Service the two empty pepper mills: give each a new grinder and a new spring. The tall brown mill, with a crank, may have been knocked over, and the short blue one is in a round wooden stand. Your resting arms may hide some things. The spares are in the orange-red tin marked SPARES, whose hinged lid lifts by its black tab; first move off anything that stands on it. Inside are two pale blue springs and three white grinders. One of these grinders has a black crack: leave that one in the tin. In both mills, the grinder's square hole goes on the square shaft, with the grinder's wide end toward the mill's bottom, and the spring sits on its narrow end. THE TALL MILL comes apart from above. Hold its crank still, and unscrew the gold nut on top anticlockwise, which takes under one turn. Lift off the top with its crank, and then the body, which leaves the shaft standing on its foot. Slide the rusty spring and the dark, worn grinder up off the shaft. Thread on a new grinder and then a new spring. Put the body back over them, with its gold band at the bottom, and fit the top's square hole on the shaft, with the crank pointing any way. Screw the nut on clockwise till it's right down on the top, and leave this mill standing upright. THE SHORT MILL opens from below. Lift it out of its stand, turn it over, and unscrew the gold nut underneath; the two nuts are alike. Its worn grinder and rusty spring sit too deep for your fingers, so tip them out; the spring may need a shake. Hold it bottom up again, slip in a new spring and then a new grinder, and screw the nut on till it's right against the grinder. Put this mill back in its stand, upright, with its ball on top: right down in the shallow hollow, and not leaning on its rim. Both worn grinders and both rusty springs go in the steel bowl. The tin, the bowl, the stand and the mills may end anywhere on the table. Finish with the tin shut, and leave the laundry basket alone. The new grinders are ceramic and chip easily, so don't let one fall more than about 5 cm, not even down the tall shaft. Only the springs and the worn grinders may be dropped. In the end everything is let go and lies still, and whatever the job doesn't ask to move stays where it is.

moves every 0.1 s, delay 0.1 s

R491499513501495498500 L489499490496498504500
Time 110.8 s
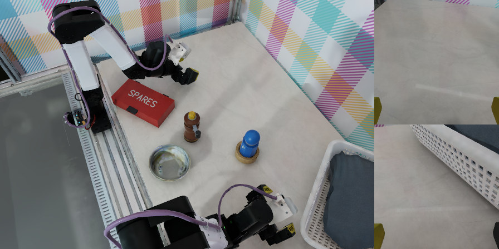C556 R568700311578545544544510411093 L505698449575542551557496418093

R483498525501491496500 L479497480493496507500
R478497532501488494500 L472495475491494508500
R477492536503487492500 L466495472489492510500
R479489536503487490500 L460504473488490514500
R481487535504487489500 L459509475488490516500
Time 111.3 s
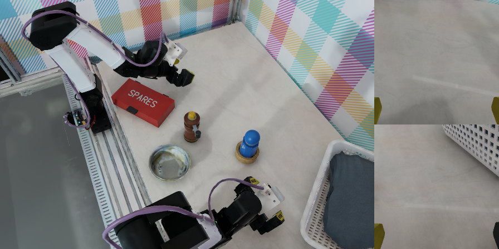C556 R559701323571544555557510418093 L498694439571551548560492420093

R480487535504487488500 L464507481490490514500
R479486536504486488500 L470502487492490511500
R480485535504487488500 L476498491494491508500
R480484536505487488486 L478495491494492507500
R479484536505487488486 L480492490495492506500
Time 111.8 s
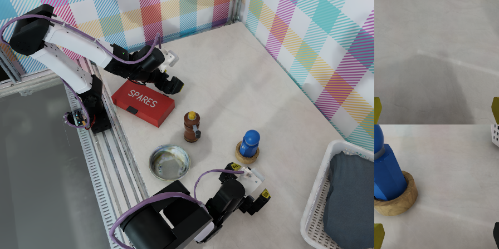C556 R549701337562537569572507431087 L488698431559567545566493425093

R479485535505487489492 L481491490495493505500
R487486534505490489500 L479490487495493505500
R496486533505492490500 L475491486494492506500
R503485525505495491500 L473490484493492507500
R507480517506498492500 L471490484493491508500
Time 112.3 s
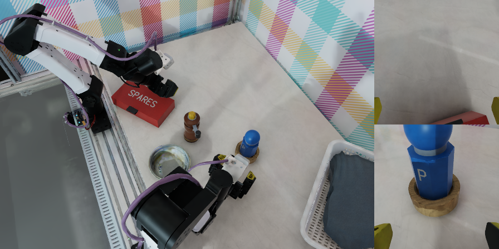C556 R542703347554535577581504442079 L482696425553574542569492428093

R507479511506499492500 L466490481492490510500
R506483509505500494500 L461491477491489512500
R505484508504500494500 L460491479492489512500
R505484508504500494500 L457492480492488513468
R505487506504500495500 L454492479491487514468
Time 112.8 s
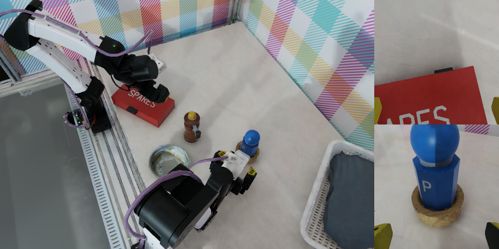C556 R542700349554532578582502443079 L473694414542584535574491433086

R504491503503500497500 L456492479491488513484
R502496501 L457493480491489513500
L459495483492489513500
L462495486493490513500
L467495489494491512500
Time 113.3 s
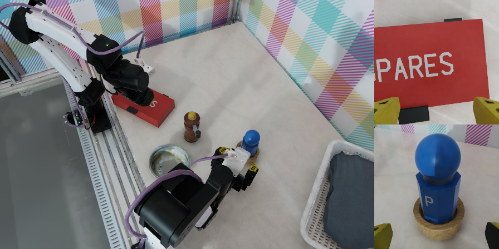C556 R543697351555527579582501443079 L462692404530591527580492440062

L471496492496492511500
L477497496498494509500
L480499498499495508500
L482500499499496507500
L483501498499497507500
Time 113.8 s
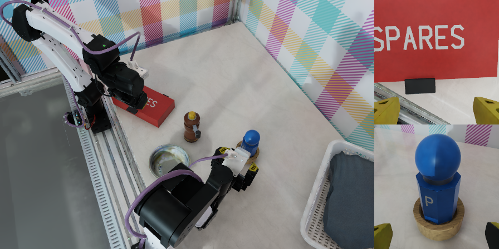C556 R543697351555527579582501443079 L456692399522595522584493446062

L483502498500498507500
L482503499500498507500
L482504500500498507500
L483503503501498507500
L484503505502498507500
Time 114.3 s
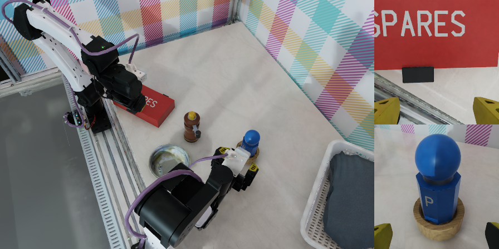C556 R543697351555527579582501443079 L455692396521596519585492447062

L484503506503499507500
L485503507503499507500
L485502507504500507500
L485502508504500507500
L486502507504500506500
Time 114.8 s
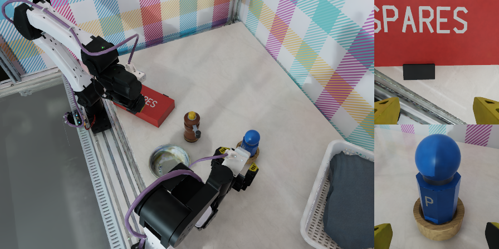C556 R543697351555527579582501443079 L454692396519596519585493448062

L490502506503499504500
L493501504502500503500
L497501503
L499500501
hold
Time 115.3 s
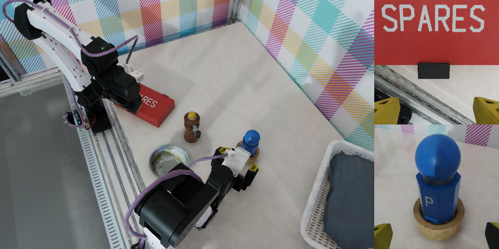C556 R543697351555527579582501443079 L451693398515597521586498448062

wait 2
R505503504499493500500 L501513501
R511505508499485499500 L500525503
R514509511498478500500 L503531504
R509514513497473501500 L511528501497501496500
R500515518497472501500 L517524499496501494500
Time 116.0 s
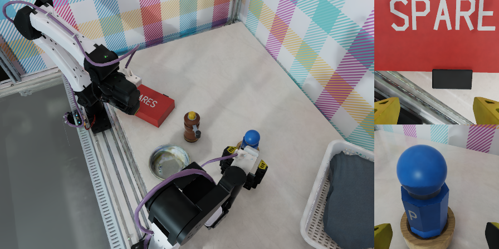C556 R552697352547525585588500452079 L448702401510596525586504449062

R495517521497474502500 L518523498496502494500
R491518522497480503500 L517515496497503494500
R491517519497487503500 L515513496497502494500
R492516515497492503500 L515512496498501494500
R492514510498494503500 L515512496498501494500
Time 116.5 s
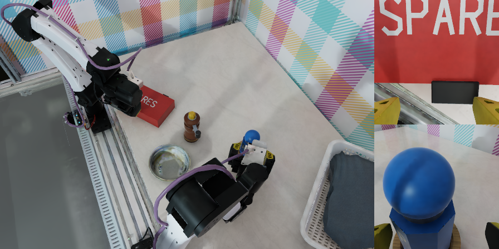C556 R554699359531525592595499468079 L448704401510597523586503448061

R492513510498495503500 L515512495498501494474
R492512509498496503500 L515512496498501494474
R494511510498496503500 L512511498498501495487
R495511510498496503500 L506511501
R496512510498497503500 L505511502
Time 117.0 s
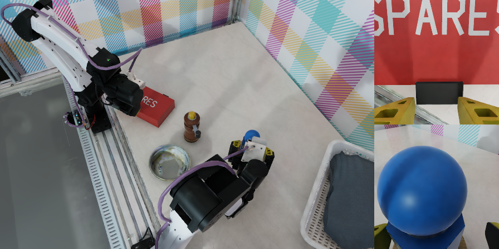C556 R554700363529525592595498470079 L451705400515597520585498448035

R495514509497498503500 L505511502
R493514506497498504500 L505511502
R494512503497498503500 L505511502
R496511501498499503500 L504511502
R496511501498499503500 L505511502
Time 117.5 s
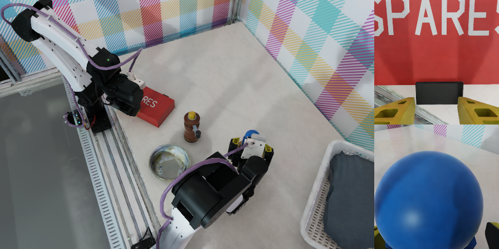C556 R554701366527525593596498472079 L451705400514597520585498448035

R496511500498499503500 L505511502
R496510501498499503500 L505510502
R497508501498499502500 L504511502
R497506501 L505511502
R498504500 L505511502
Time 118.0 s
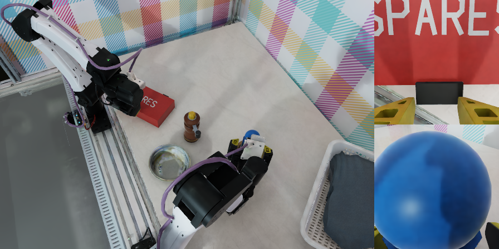C556 R553703366527527593596500472079 L451705400514597520585498448035

R499502500 L505511502
L505511502
L504511502
L505510502
L504511502
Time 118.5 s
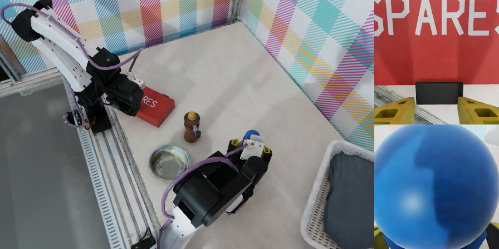C556 R553704366526528592596500473079 L451705400514597520585498447035

L505511502
R500499500500500500460 L505510502501500499526
R500499500500500500460 L505510502501500499526
R500499500500500500479 L509510499499500497514
R500499500500500500489 L514511496498500494500
R500499500500500500489 L514500496498500494500
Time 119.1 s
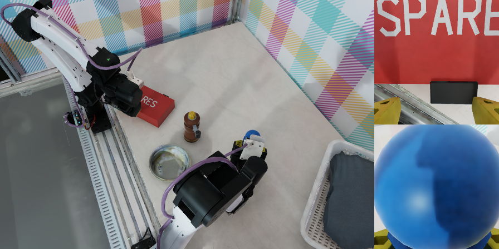C556 R553704366526528593596500473050 L448704401510597523585503448060

R500499499500500500489 L514488496498500494500
L511474492498500494500
L510461488497500494500
L507463490498500495500
R501489500502500498490 L500475493499499497500
R502479501504500496490 L495486496
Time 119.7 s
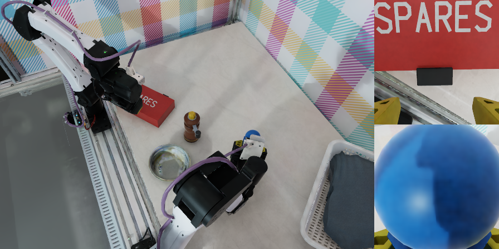C556 R553704366526528593596500473050 L451696398514597521585499447061

R503470502505500495490 L497489496
R503461502507500493490 L502490496499498497500
R503461502507500493490 L505490497499498496500
R504454503509500490490 L506491497499499496500
R504450503510500489490 L506491497499499496500
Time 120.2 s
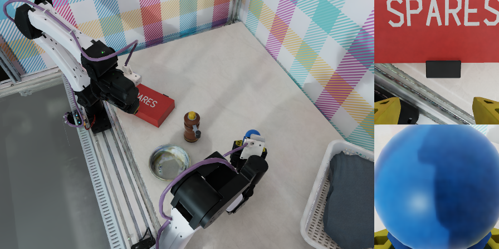C556 R553703366526529592596501473050 L448696398512597522585502447061

R505447503511500488490 L506491497498499496500
R504448503511500488490 L505493498499499497500
R504452503510500489490 L503496500
R503454502509500490490 L502498500
R503454502508500491490 L502499501
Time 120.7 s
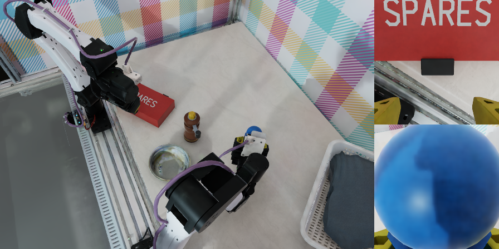C556 R553697366526526593596499473050 L449694397514597521585499448061

R503454502508500491490 L502499501
R504453502509500491490
R504457503509500491490
R504460503509500491490
R504461503509500491490
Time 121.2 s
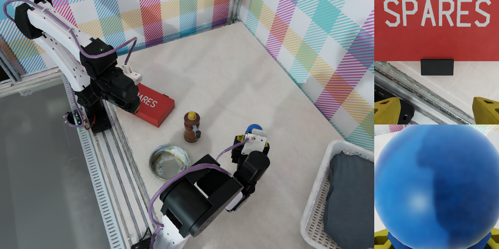C556 R553695366526526593596499473050 L450694397514597521586499448061

R504460503509500490490
R504460503509500490490
R505460503509500490490
R504463503508500491490
R504472503507500493490
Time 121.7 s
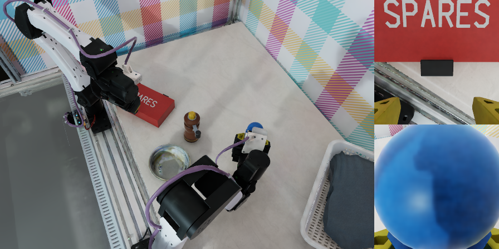C556 R553690366527523593596497473050 L450694397514597521586499448061

R504482503505500494490
R503489502504500496490
R502494501502500498490
R501497501
hold
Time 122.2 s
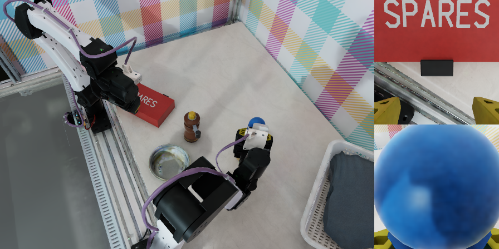C556 R554685367528517594596494472050 L450694397514597521586499448061

hold
hold
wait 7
R500502500507503522490
R500502500513507545490
R499502500519510563490
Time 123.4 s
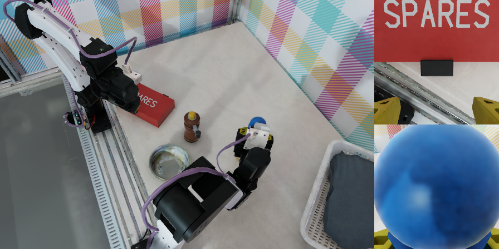C556 R554685367528517594596503471050 L450694397514597521585499448061

R499502500522511573490
R500502500523512578490
R500502500524512580490
R500502500524512581490
R499502500524512581490
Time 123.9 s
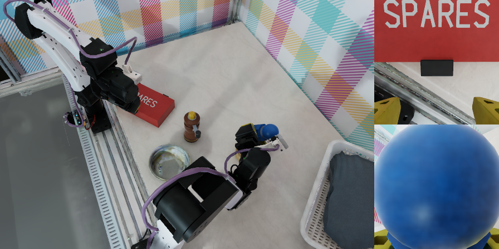C556 R554685367528517594545585472050 L450694397514597521585499448061

R493491501513507566490
R487480503503500550490
R478472504494494538490
R471470503490490532490
R462483502486488532490
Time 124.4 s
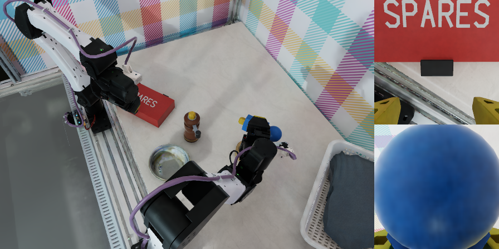C556 R553671369522521595491598481050 L450694397514597521585499448061

R454500501482487534490
R446512501479486536490
R443513500478486536490
R441508499479486534490
R440503498481486533490
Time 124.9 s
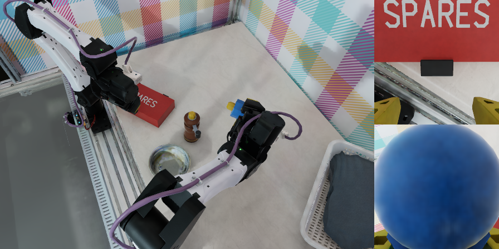C556 R539665373499539592466586463050 L450694397514597521585499448061

R438501497481486532490
R437502496481486532490
R451506493484490526490
R451511493484490527490
R449515493482489529490
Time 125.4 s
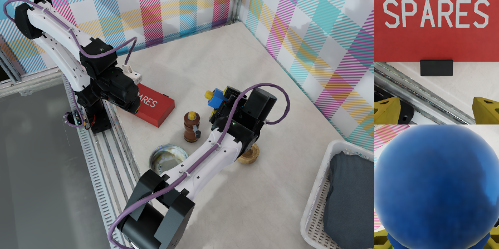C556 R524659376479547586454573449050 L450694397514597521585499448061

R443512496480487531490
R439512499480486533490
R440517497478486535490
R443521494476486536490
R458522491479490530490
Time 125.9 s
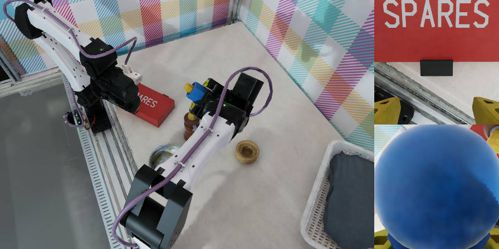C556 R508656379457549576447555435050 L450694397514597521585499448061

R460519491480490529490
R461516490480490529490
R463514492481490527490
R463514491481489527490
R466515488481490527490
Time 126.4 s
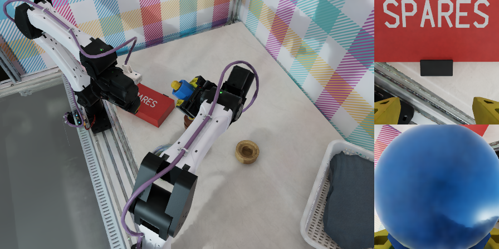C556 R498657381440546565446536424050 L450694397514597521585499448061

R469514488481491526490
R471514487481491525490
R476512487483493522490
R476511487483493523490
R476511486482492524490
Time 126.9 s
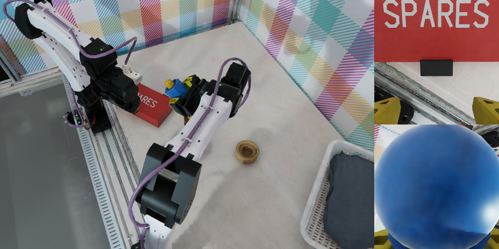C556 R493658382431543558447525419050 L450694397514597521585499448061

R475511487481491526490
R474511487481490526490
R477511485483492523490
R479509483485494520490
R482507483486496518490
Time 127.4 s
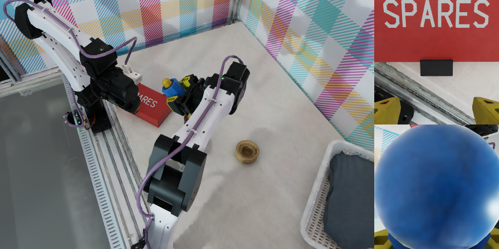C556 R491659383424539551450514415050 L450694397514597521585499448061

R483506485487496517490
R484507485487497516490
R484507486487497516490
R486507487487497515490
R488508487488498513490
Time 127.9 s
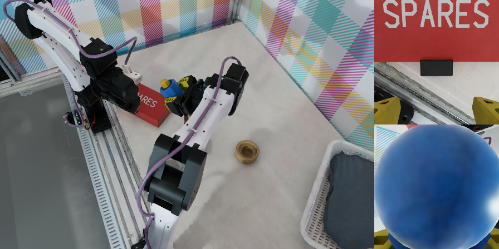C556 R489659382421536549451511413050 L450694397514597521585499448061

R491506488489499510490
R493501489492500507490
R495500491493500505490
R496501492494500503490
R498500495496500502490
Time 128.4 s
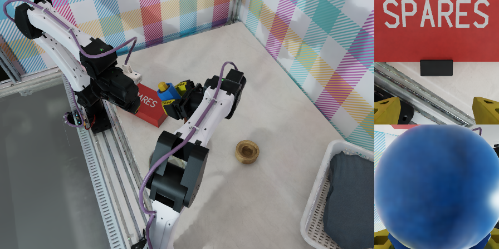C556 R486660379417533545452499412050 L450694397514597521585499448061

R499500497
hold
hold
hold
L501509502
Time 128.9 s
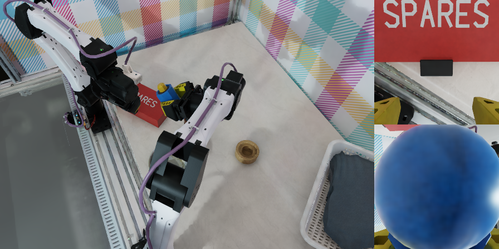C556 R486661379416533544452496412050 L450694397514597521585499448061

L503517504
L503524506
L501528508
L501521506
L501518504
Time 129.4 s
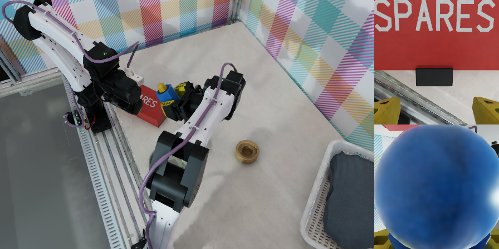C556 R486661379416533544452496412050 L451699398515597521586498448061

L501518504
L498516505
L497516505
L497516505
L497517506502500503500
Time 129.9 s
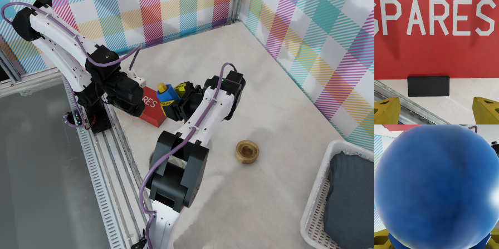C556 R486661379416533544452496412050 L453702398517596520585495448061

L496517506502500503500
L496517506502500503500
L496518506502500503500
L496515506502500504500
L496512505502500504500
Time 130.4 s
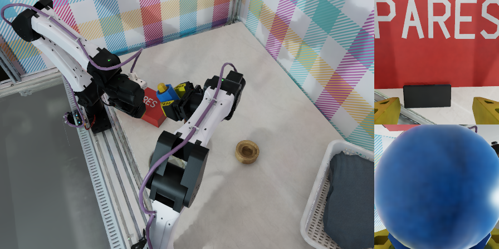C556 R486661379416533544452496412050 L453705399518596520585495448061

L495510505502500503500
L494509505502500503500
L493509505502500504500
L493509505502500504500
L494507504502500503500
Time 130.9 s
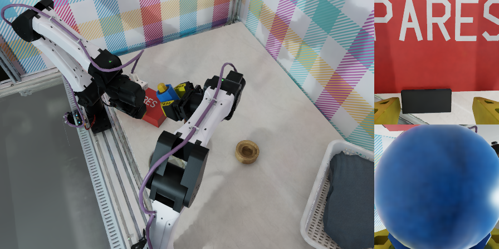C556 R486661379416533544452496412050 L453707400517596520585496447061

L496505503
L499502501
hold
hold
hold
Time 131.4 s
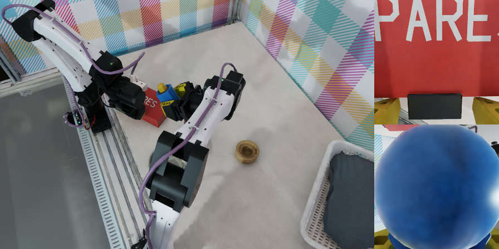C556 R486661379416533544452496412050 L452708400515597521585498447061

hold
L500500501500500500474
L500500501500500500474
L500500500500500500487
hold
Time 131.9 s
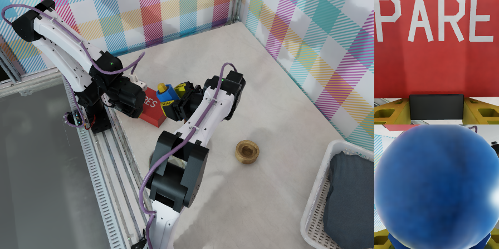C556 R486661379416533544452496412050 L452708401515597521585499447040

hold
hold
L501500500500500500506
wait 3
L501488500498500500500
L501476500497500501500
L502466502496500502500
L503457505496500502500
L505455508496501501500
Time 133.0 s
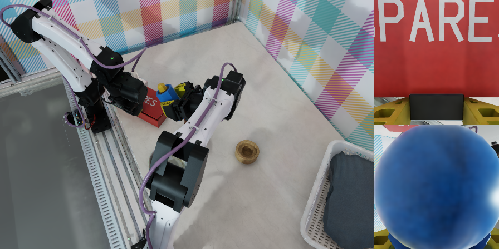C556 R486661379416533544452496412050 L452702401510598518585500448040

L506456511497501500500
L508458514497501499500
L510459516497501499500
L511462519497501499500
L512464520497501500500
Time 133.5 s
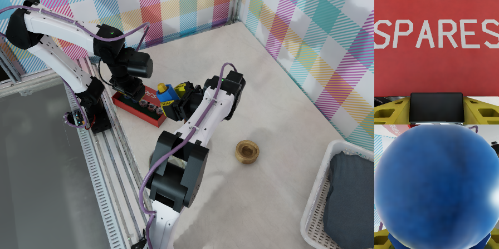C556 R486661379416533544452496412050 L456689407509599512586499448040

L513469521497502501500
L514471523497502501500
L516474525497502501500
L517476527498502501500
L519480529498503500500
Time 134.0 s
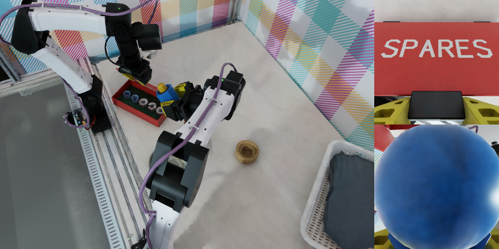C556 R486661379416533544452496412050 L461681415504600506586499449040

L519483530498502500500
L515487521
L514490521
L514492520501502498500
L516492522501502499500
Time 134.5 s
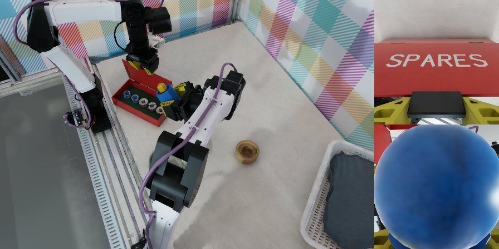C556 R486661379416533544452496412050 L466678424501600501586500449040

L512493518
L510495515502502498500
L510495514502501498500
L511496515
L511496516502502498500
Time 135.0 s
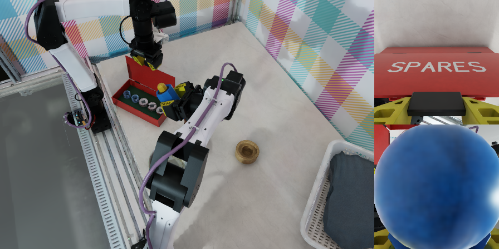C556 R486661379416533544452496412050 L468678427500600499586500449040

L511497515502502498500
L511497515502501498500
L511497515502502498500
L510497512502502498500
L508497510503502498500
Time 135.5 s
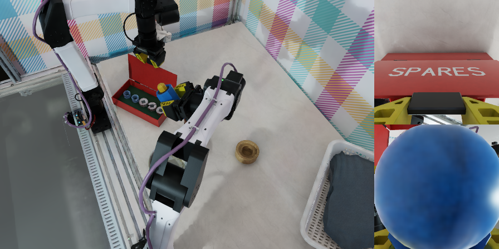C556 R486661379417533544452496412050 L470679431499600497586500449040

L507496508503501498500
L507496507503501498500
L506496507503501498500
L506496507503501498500
L506496506503501498500
L506496506503501498500
L505496505503501498500
